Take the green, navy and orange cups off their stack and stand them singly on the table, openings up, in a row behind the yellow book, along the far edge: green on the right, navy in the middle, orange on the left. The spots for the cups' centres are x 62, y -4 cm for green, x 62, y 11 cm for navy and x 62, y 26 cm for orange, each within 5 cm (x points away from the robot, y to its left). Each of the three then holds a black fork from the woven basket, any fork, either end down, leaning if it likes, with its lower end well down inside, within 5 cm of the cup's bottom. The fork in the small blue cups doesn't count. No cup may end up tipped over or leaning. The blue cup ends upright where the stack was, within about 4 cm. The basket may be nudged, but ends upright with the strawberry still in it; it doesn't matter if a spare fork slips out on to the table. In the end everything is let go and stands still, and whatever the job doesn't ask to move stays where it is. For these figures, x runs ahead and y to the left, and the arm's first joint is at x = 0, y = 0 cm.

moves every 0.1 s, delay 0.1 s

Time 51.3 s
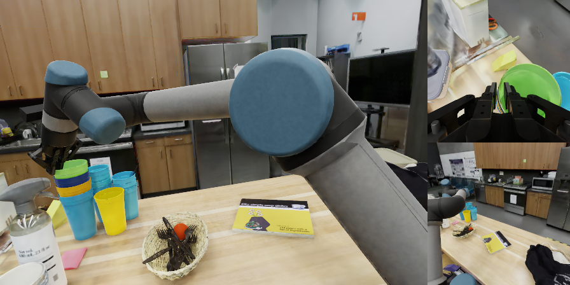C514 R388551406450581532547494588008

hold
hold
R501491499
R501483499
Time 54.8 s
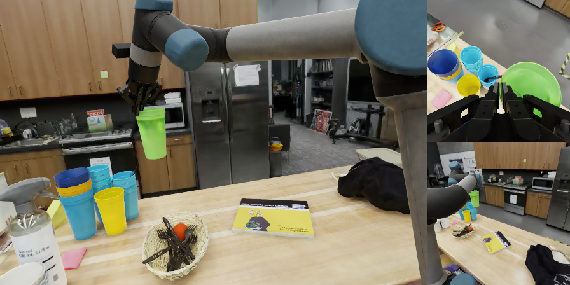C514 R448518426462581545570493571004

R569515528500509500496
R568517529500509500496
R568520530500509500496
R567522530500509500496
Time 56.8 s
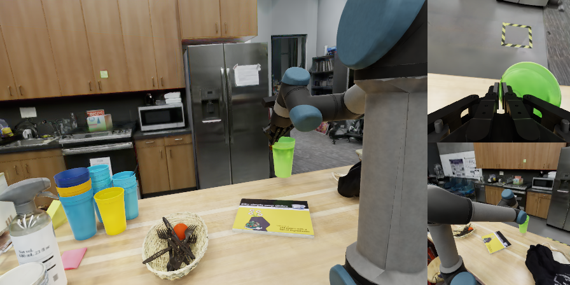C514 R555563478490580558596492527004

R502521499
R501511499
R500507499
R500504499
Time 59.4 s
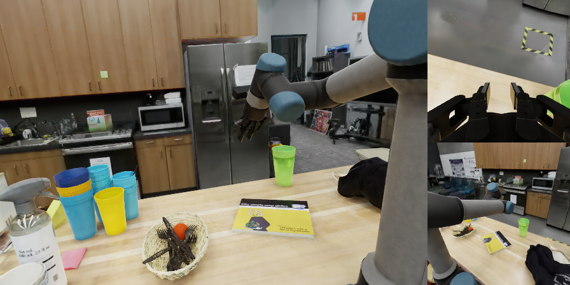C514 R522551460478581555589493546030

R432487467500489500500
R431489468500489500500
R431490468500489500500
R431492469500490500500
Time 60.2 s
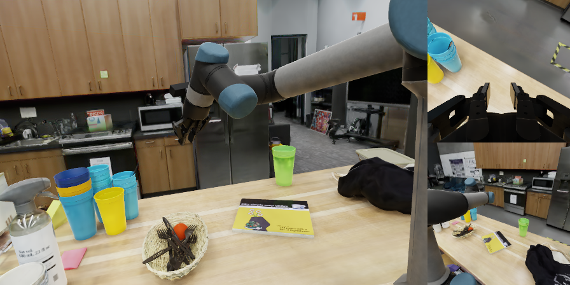C514 R473544436464581547573493568030

R430496470500491500500
R429497471500491500500
R429498472500491500500
R428500472500492500500
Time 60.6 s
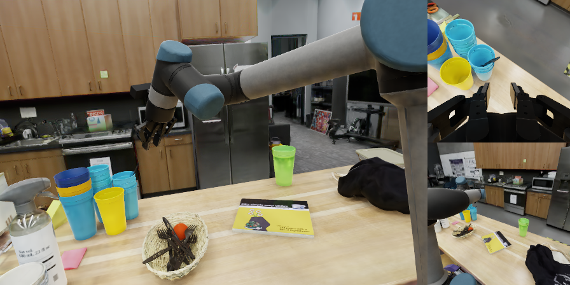C514 R447543425458581542564493576030

R429501472500492500500
R428502473500492500500
R428502473500492499500
R430505475500493499500
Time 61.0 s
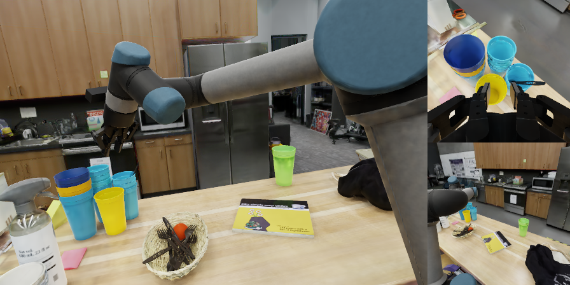C514 R421543415454580538556493583030

R431507476500494500500
R438514481500495500500
R443519484500495500500
R460527493500496499500
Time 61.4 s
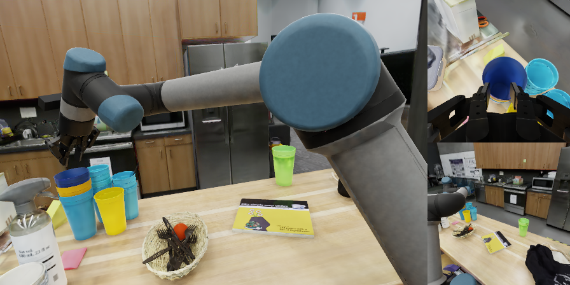C514 R397546407452581534550493587030

R472531499
R486528502
R492521501
R497510500
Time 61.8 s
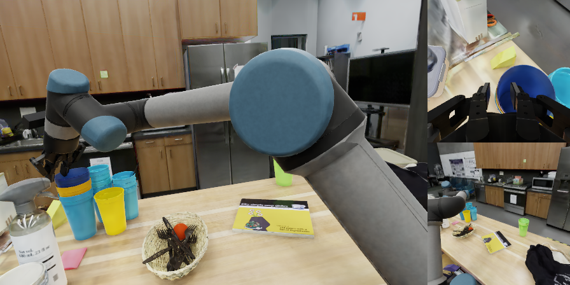C514 R388556406451581533547493588030

R498506499
R499503499
R499503499
R499503500
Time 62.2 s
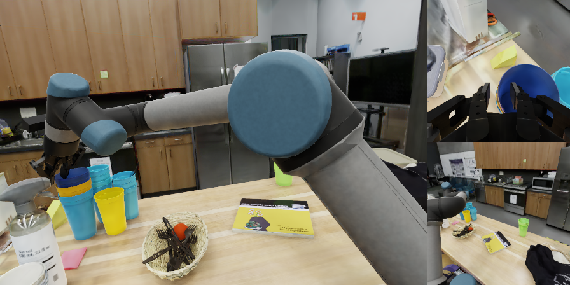C514 R388557406451581533547493588030

R499502500
hold
hold
hold
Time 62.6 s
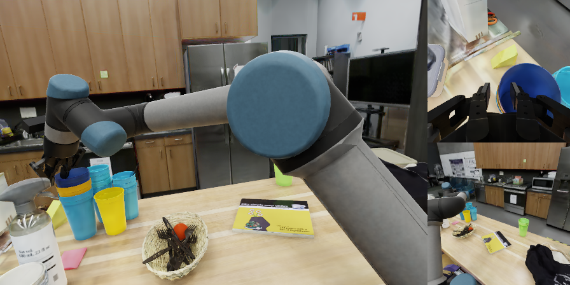C514 R388558406451581533547493588030

R500500500500500501470
R500499500500500501470
R500499500500500500472
R501498500500500500488
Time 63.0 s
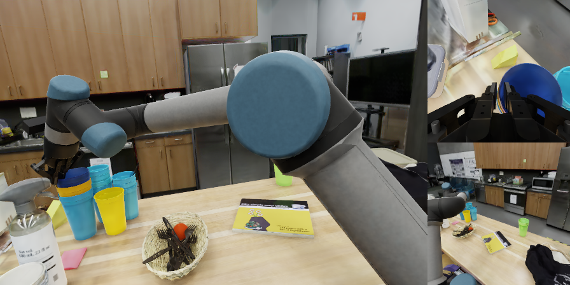C514 R388558406451581533547493588008

hold
hold
R501488500
R501478500
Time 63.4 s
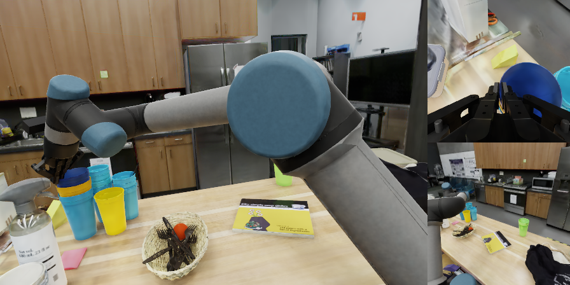C514 R388558406451581533547493588004

R500459500
R500447500
R500430500
R501423500
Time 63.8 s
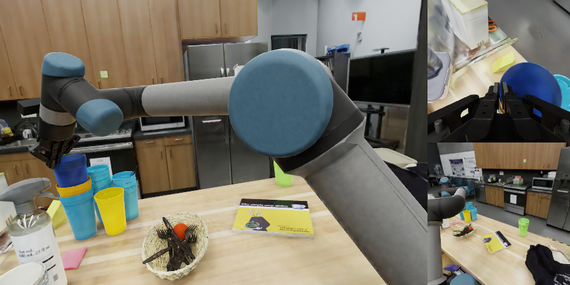C514 R388544406451581533547493588004

R501429500
R500442500
R500470500
R499489501
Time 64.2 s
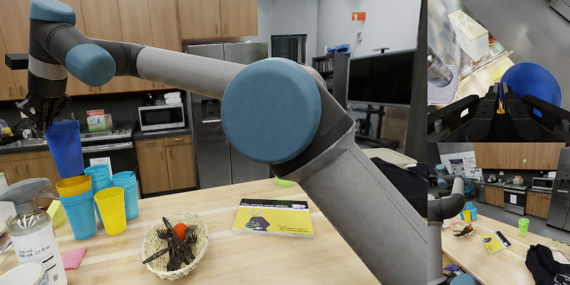C514 R388519406451580533547493588004

R500502501
R499500501
hold
hold
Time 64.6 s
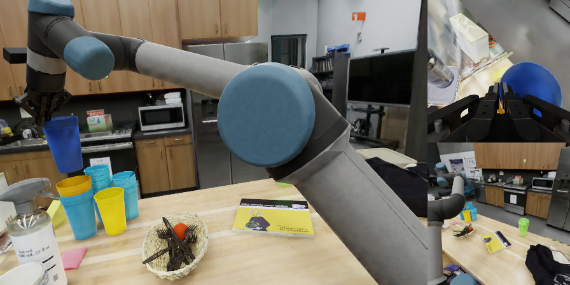C514 R388518406451580533547493588004

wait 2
R510501503500502500496
R521501507500503500496
R541500513500506500496
R554497518500507500496
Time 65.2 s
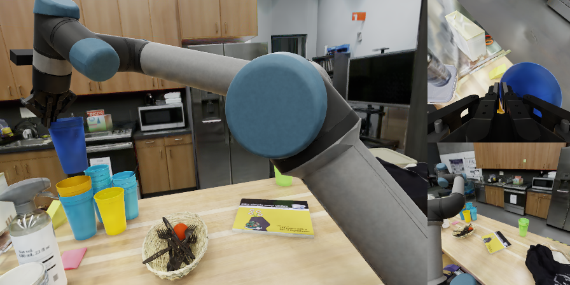C514 R392519408452581534549493587004

R568496522500509500496
R573496524500510500496
R576496524500510501496
R576497524500510501496
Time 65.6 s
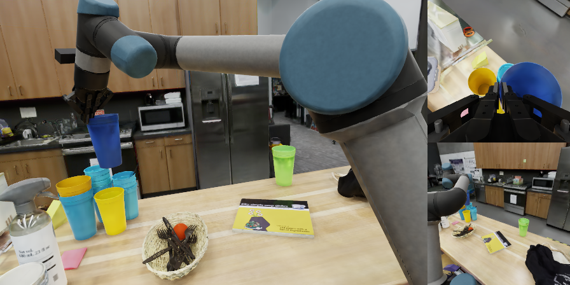C514 R416519416456581539558493581004

R575501525501510501496
R574506527501510500496
R572511529501510500496
R571515530500510500496
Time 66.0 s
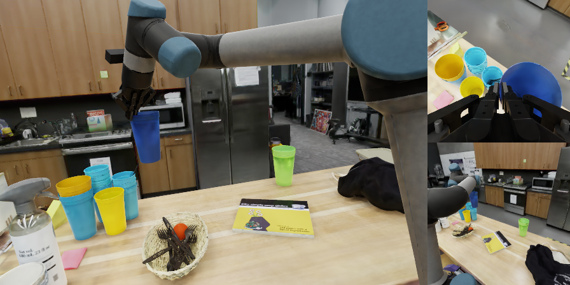C514 R443521426461581544568493573004

R569519530500510500496
R568521531500509500496
R567524532500509500496
R566526532500509501496
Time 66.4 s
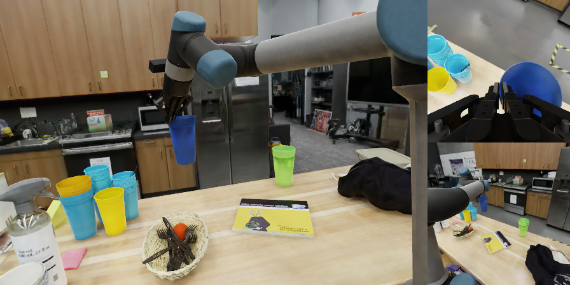C514 R468529437467581549577493564004

R564529533500509501496
R563531533501508500496
R562532533501508500496
R561533533500508500496
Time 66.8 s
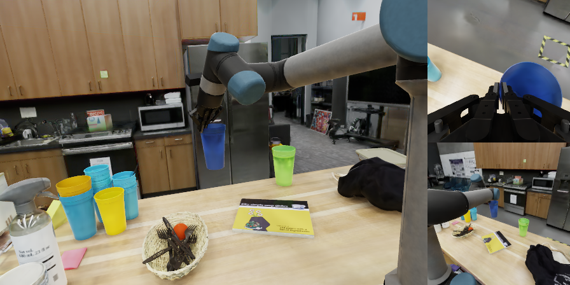C514 R491540450472581552583493555004

R557535531500508500496
R554536529500508500496
R544540523500507500496
R538543520500505500496
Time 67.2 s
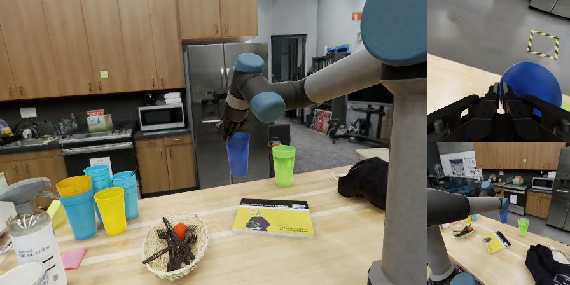C514 R512553462478581555589493546004

R522543512
R514541507500502500496
R504530502
R502521500
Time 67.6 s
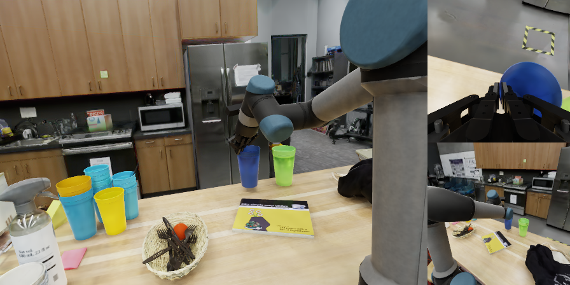C514 R520567466480580556590493543004

R500510499
R500506499
R500502499
R500502499
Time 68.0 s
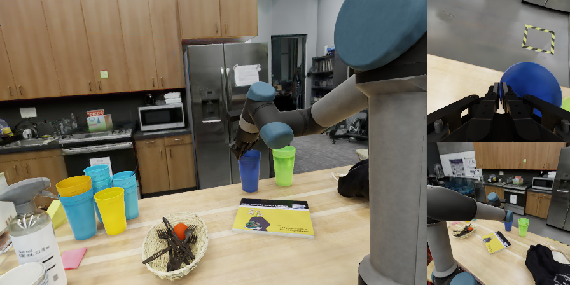C514 R520570466480581556590493542004

R500502499
R500502499
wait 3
R500500499500500500526
R500500499500499500526
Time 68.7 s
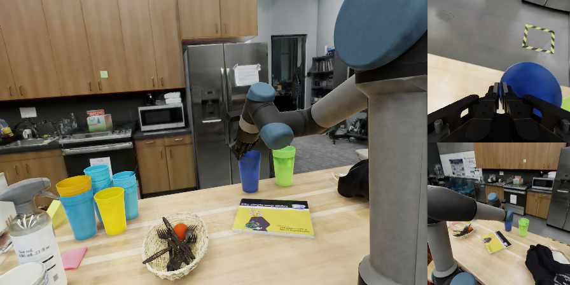C514 R520571466480581556590493542005

R500499499500499500526
R500498500500500500512
R501488500
R501477500
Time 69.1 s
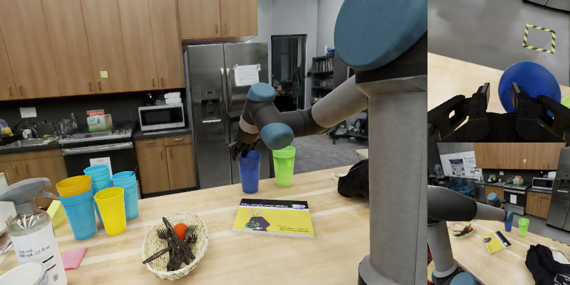C514 R520571466480581555590493542030

R489463494500497500500
R478456488501495500500
R457463477501492500500
R445473469501490500500
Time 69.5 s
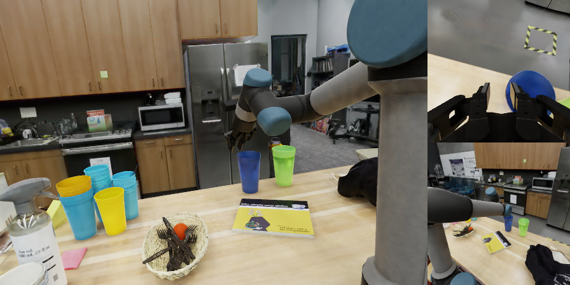C514 R515560463478581554589493545030

R434484464500488500500
R434486463500488500500
R432489464500489500500
R432490464500489500500
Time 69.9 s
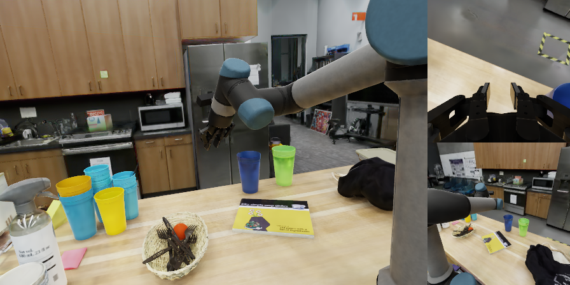C514 R492554450471581551582493557030

R431492465500489500500
R432493465500489500500
R431495466500489500500
R430495467500489500500
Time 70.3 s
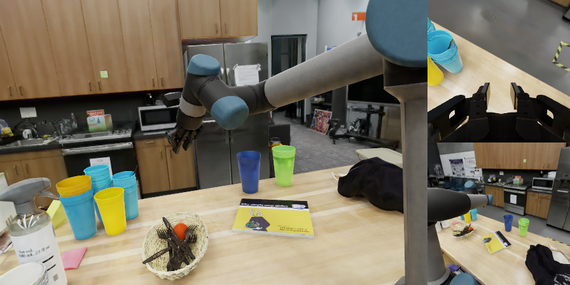C514 R467551437464581546573493568030

R430496467500490500500
R430496468500490500500
R430498468500491500500
R429499469500491500500
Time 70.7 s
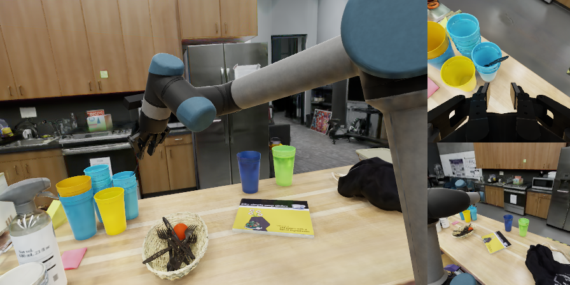C514 R442550424459581541563493577030

R428501470500491500500
R428501471500491500500
R429503472500492500500
R429505473500493500500
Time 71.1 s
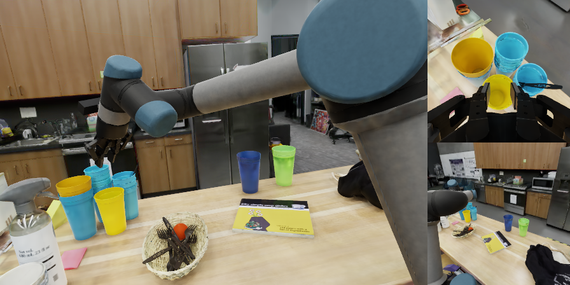C514 R416550413454581537555493584030

R435512479500494500500
R441519483500494500500
R458527492500496500500
R471530499
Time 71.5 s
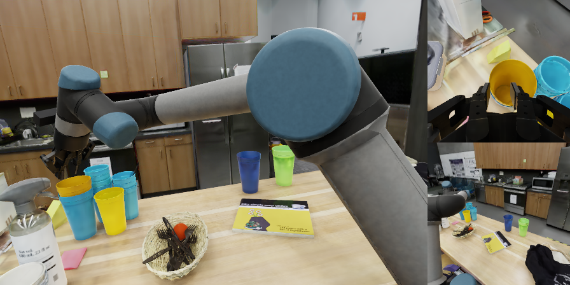C514 R393555406452581533548493587030

R486527503
R493521502
R498510500
R499505500
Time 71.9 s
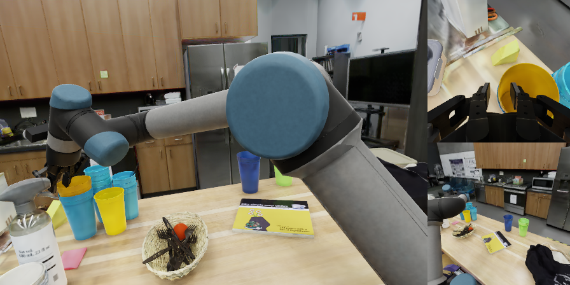C514 R388563406451581533547493588030

R499502500
R499502500
hold
hold
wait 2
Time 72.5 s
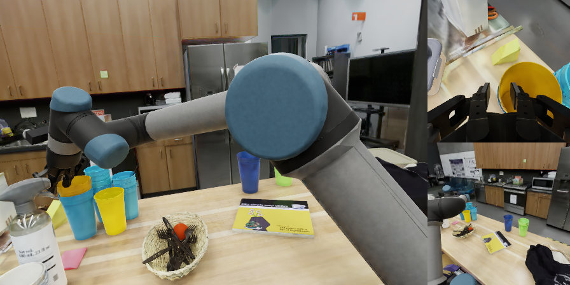C514 R388564406451581533547493588030

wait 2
R500499500500500500470
R500499500500500500470
R500499500500500500472
R500499500500500500488
